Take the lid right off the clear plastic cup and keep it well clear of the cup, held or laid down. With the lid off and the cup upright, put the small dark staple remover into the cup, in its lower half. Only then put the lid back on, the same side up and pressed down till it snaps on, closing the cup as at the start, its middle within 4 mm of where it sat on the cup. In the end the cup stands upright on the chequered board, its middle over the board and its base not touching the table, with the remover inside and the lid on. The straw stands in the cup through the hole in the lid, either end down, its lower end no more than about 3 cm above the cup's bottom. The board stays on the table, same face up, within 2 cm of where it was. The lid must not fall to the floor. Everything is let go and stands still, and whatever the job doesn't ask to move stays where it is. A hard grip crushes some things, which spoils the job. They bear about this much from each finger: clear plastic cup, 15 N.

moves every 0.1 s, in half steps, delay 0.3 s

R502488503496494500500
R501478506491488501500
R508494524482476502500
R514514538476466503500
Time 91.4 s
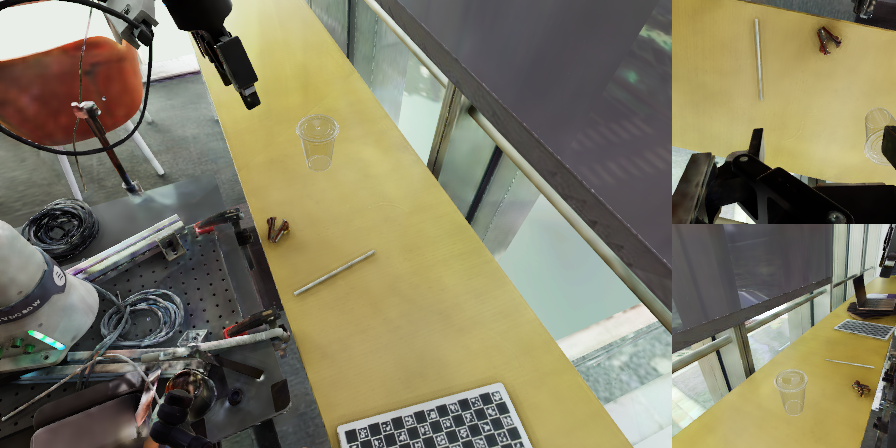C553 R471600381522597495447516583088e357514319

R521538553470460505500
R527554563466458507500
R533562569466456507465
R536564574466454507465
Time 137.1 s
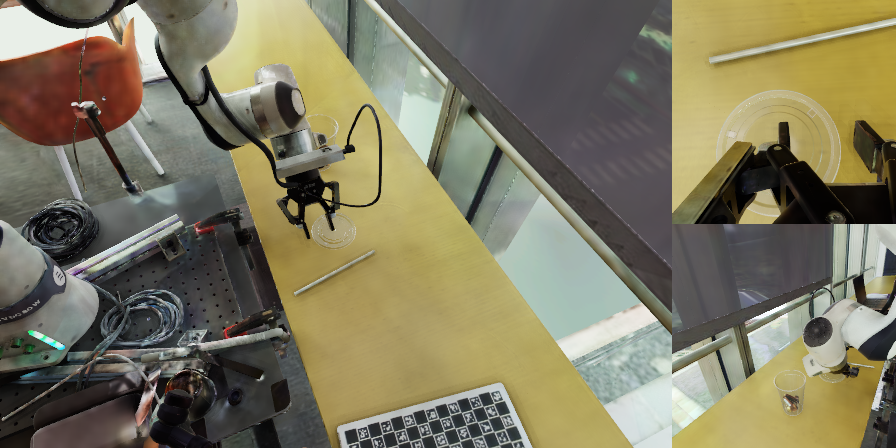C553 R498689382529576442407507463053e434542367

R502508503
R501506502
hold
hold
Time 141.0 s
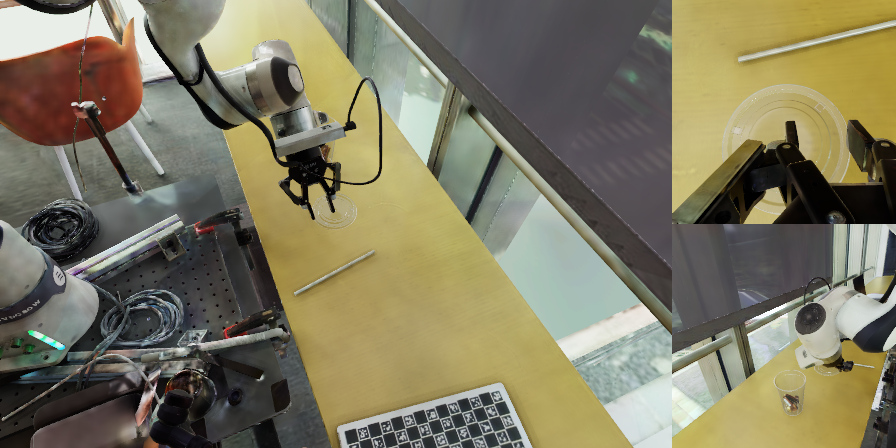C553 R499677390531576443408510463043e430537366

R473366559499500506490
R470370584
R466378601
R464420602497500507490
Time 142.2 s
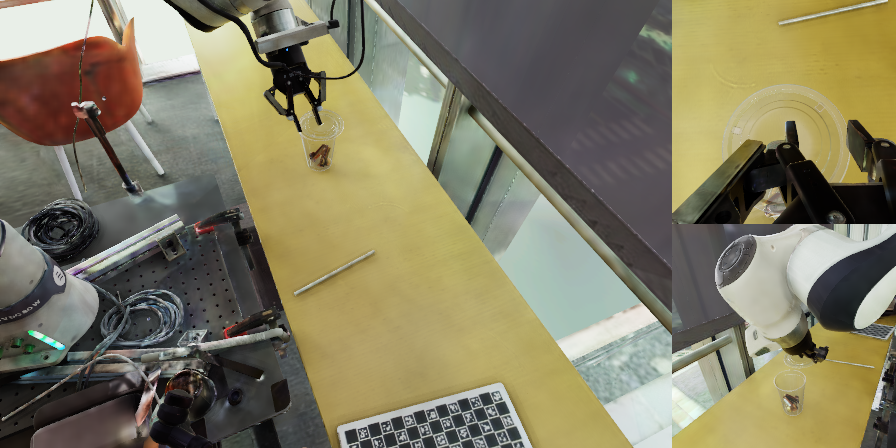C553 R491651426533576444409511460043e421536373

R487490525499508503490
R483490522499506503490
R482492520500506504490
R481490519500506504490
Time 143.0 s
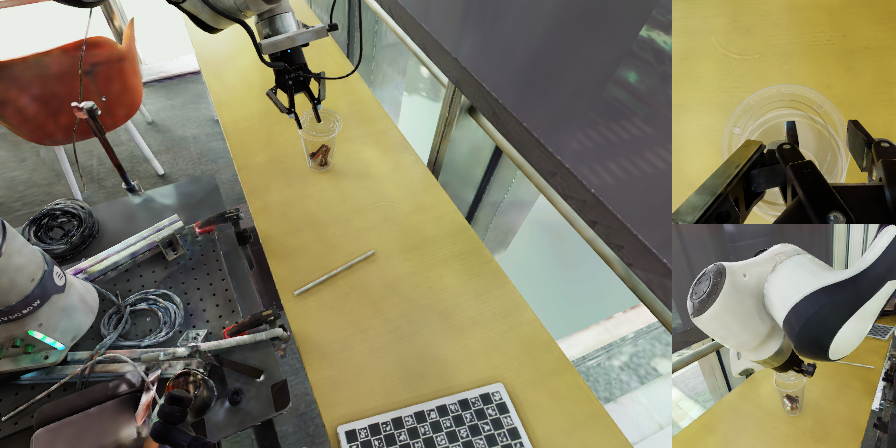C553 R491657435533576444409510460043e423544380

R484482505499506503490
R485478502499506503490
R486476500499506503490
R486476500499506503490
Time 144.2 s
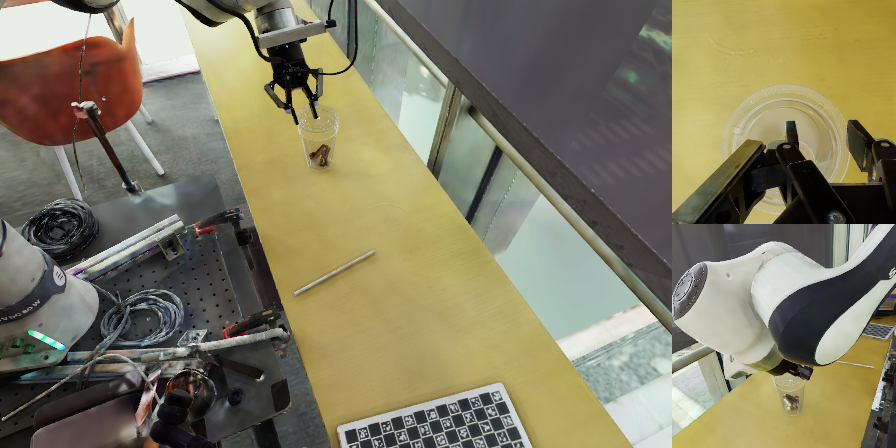C553 R489656438530576443407509463043e423546382

R500500496
R500500496
R500500496
hold
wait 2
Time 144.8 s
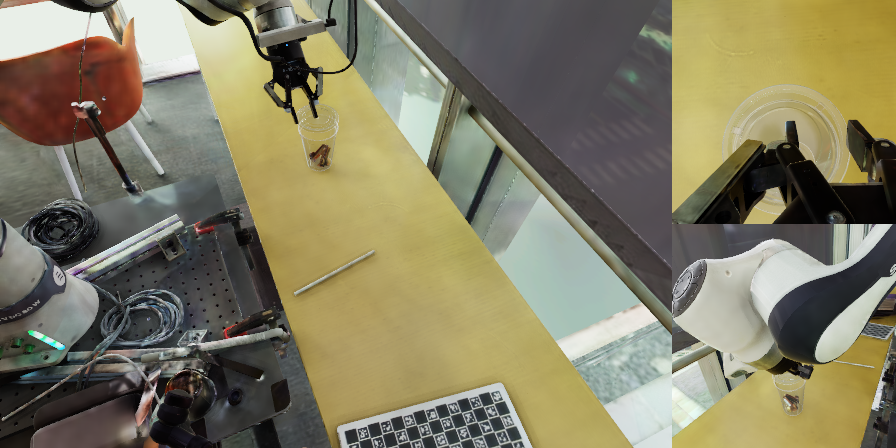C553 R489656438530576442407509463043e423546382

hold
hold
hold
R504514502
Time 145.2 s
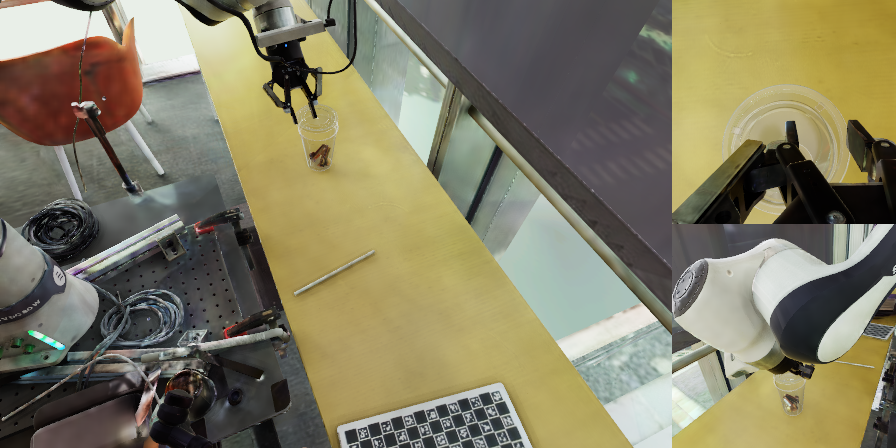C553 R488655437530576442407509463043e423545382

R504524502
R505534504
R505542509
R507538512
R508532514
R508524514
R509518515
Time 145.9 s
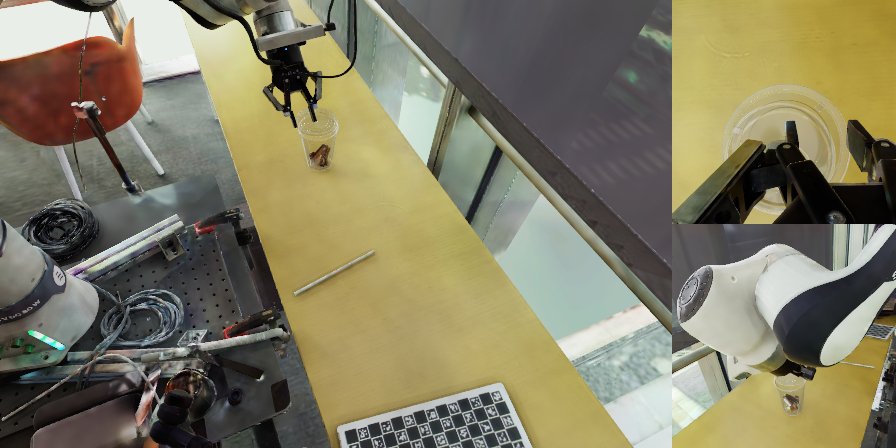C553 R488658436530576442407508463043e423546382

R509516515
R509516515
R508514514
R509510511
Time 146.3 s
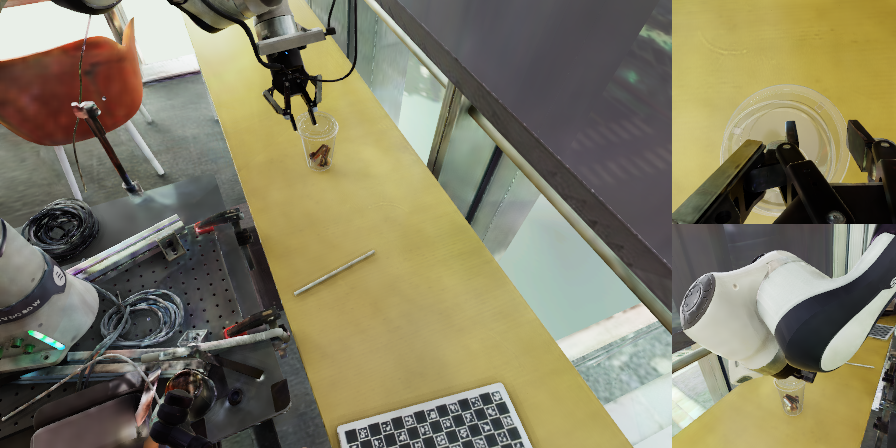C553 R488659436529576442407507463043e424547382

R508506509
R506502506
R504502502
R502506499
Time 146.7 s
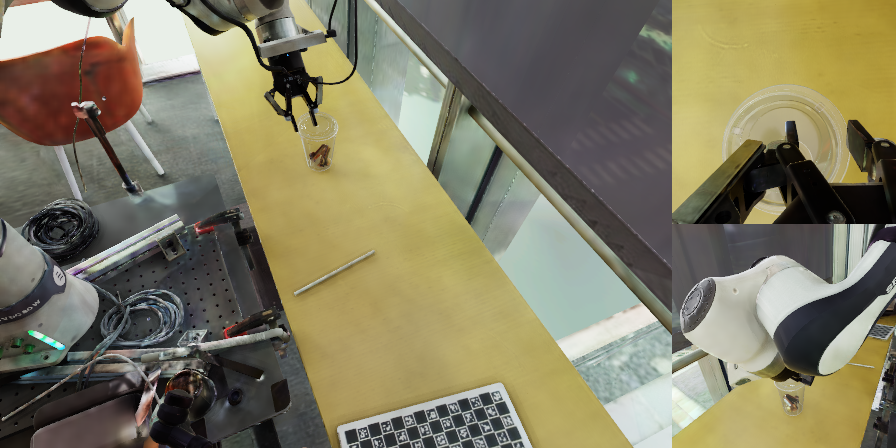C553 R488661437529577443407508463043e424548383

R500510500
R499514498
R499518498
R499520498
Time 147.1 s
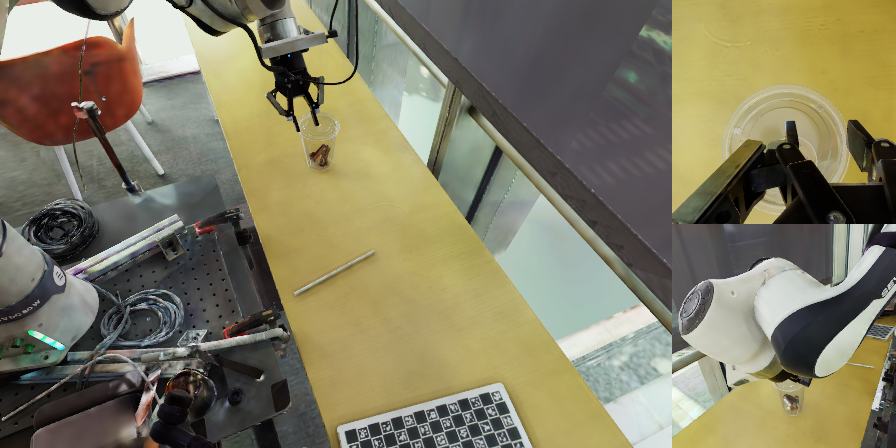C553 R489662438530576443407509463043e425549383

R500520500
R499524498
R499522498
R499522498
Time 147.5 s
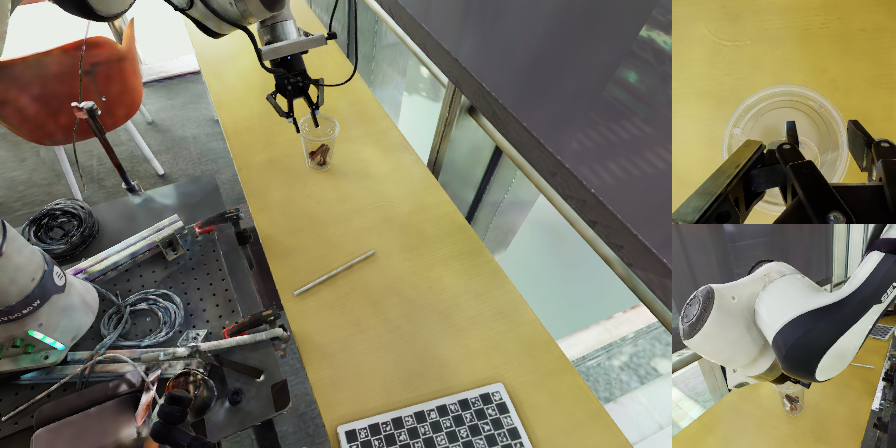C553 R489663438530576443407509463043e425549383

R499522498
R499522498
R501514497
R501508497
R501500497
R499494498
R499482498
R499470498
R498458497
R496446493
R494452490
R489458486496498505490
R488468484494498506490
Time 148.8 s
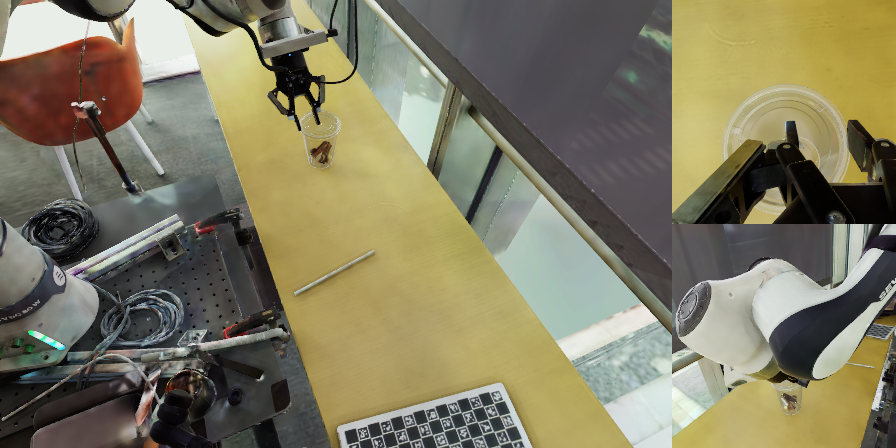C553 R490661439531577443407511464043e425549383

R485476483495498508490
R485478483495498508490
R485480483495498508490
R486482485497498507490
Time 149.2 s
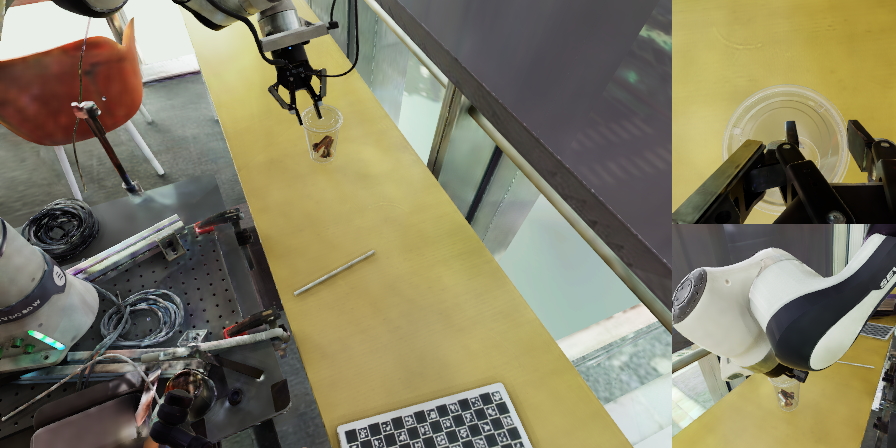C553 R491658440532577444407512464043e424548383

R485486488
R488492491
R491498494
R497502495
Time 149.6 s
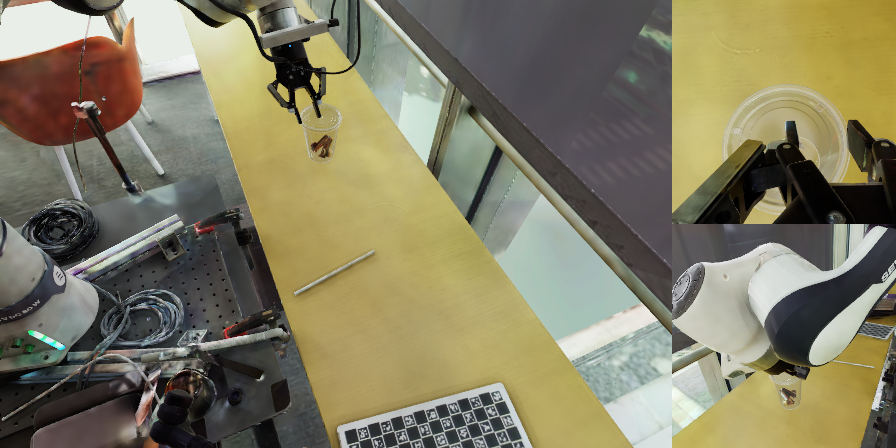C553 R490656439531576443408510463043e424547382

R501504497
R502504499
R504504502
R502502503
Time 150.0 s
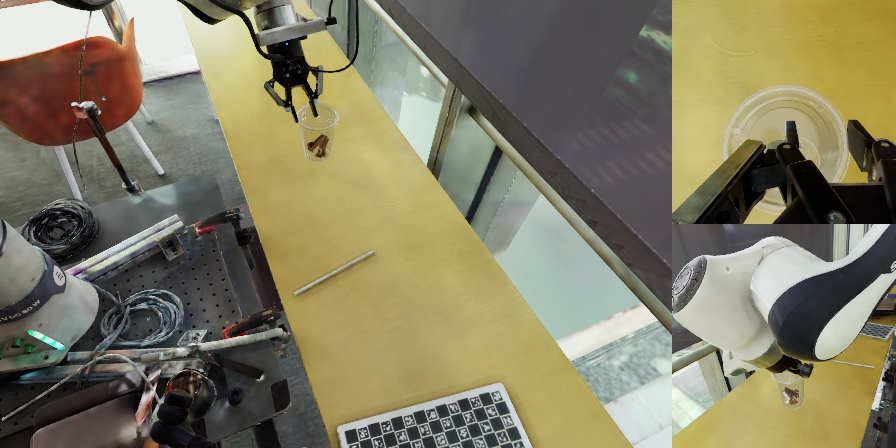C553 R489655438530576443408508463043e423545382

R501502506
R501502506
R503502505
R503502505
R503502505
R505482497500504500490
R507462489499510498490
R514464458499516498490
R520470429499520498490
R519480420497520499490
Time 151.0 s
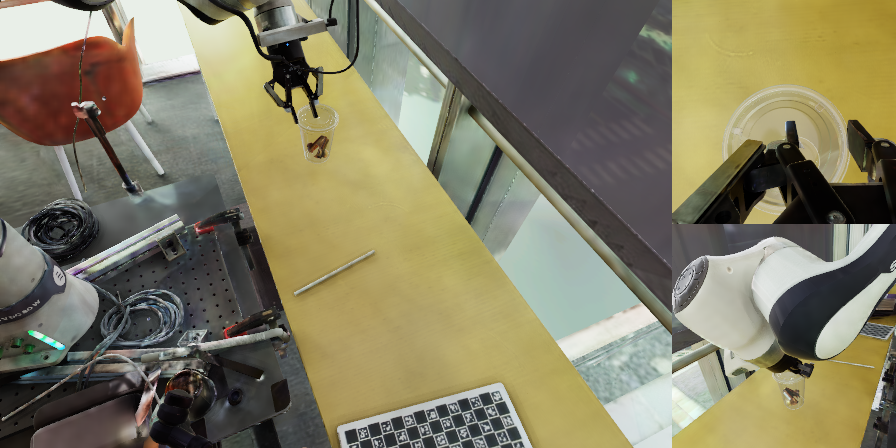C553 R489655437529577443407508463043e423545381

R518490407497522499490
R514496402498522497490
R509496412498520497490
R511498411500520496490
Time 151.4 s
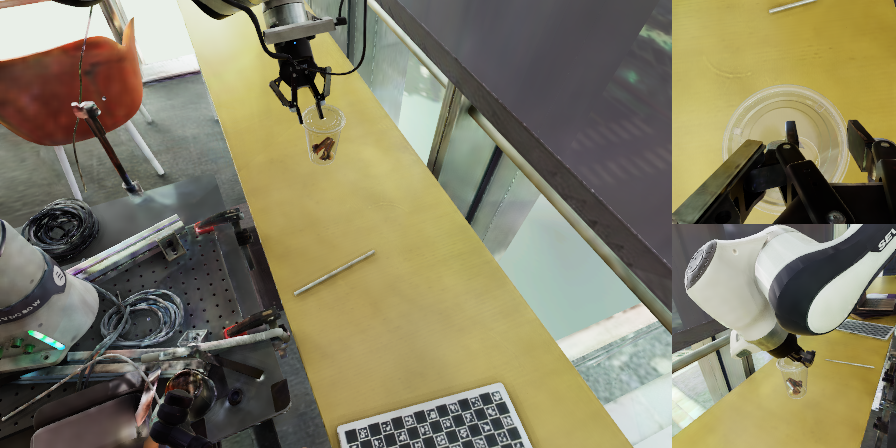C553 R493651430525577441405508470043e424542377

R511498411501522494490
R511498418501520494490
R513498414501520494490
R514496412502522496490
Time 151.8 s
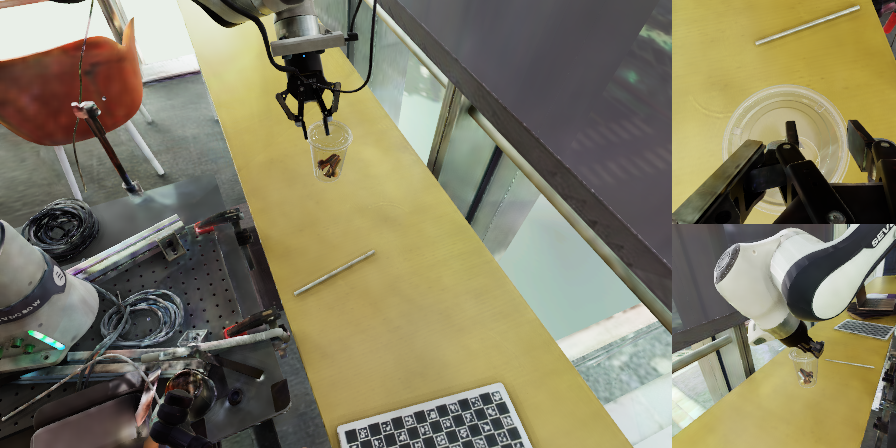C553 R496651417519576438402507479043e426539373

R512498420502520496490
R514498416502520496490
R515498413501522494490
R511498423501520494490
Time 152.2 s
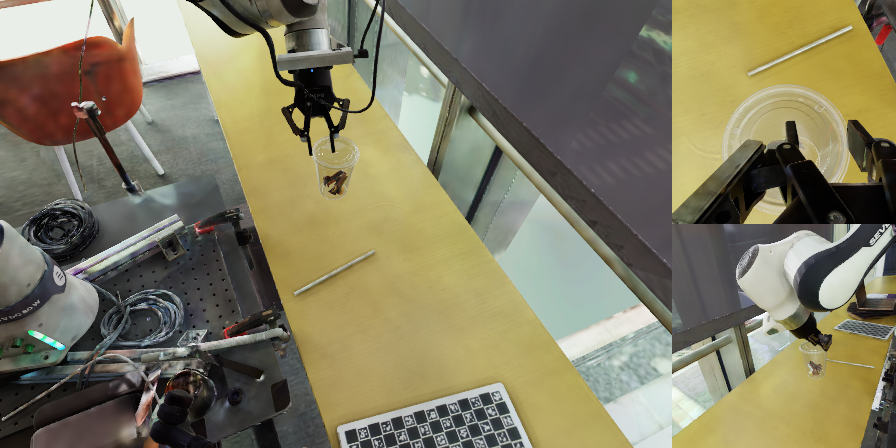C553 R499651404513576436401507488043e427536368

R513498419501520494490
R514498416500522496490
R511498423500520496490
R513498419501520494490
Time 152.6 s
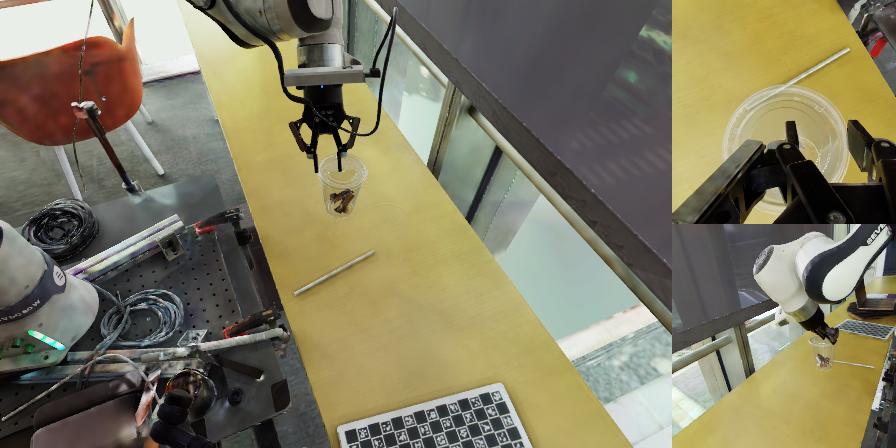C553 R502651392507576436400507497043e428533363

R517498417501522494490
R514498423501520494490
R514498421501520494490
R516498420502522496490
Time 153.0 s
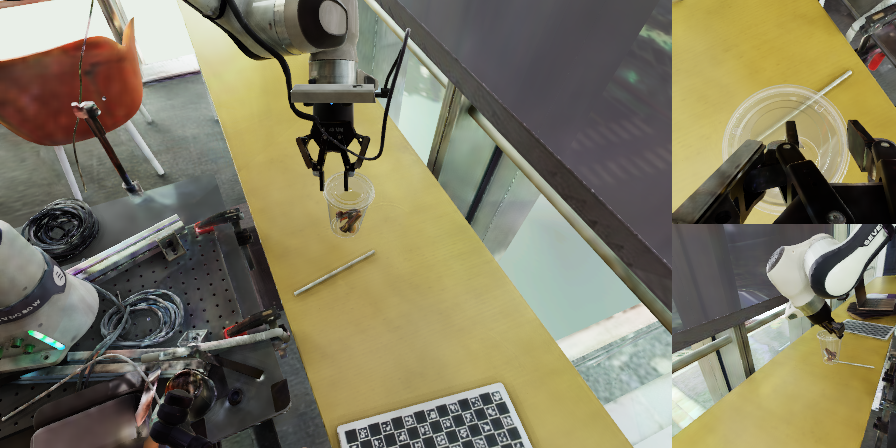C553 R505651380502576435401508506043e429532359

R514498428501520497490
R516498424501520497490
R518498418501520497490
R516498427501518497490
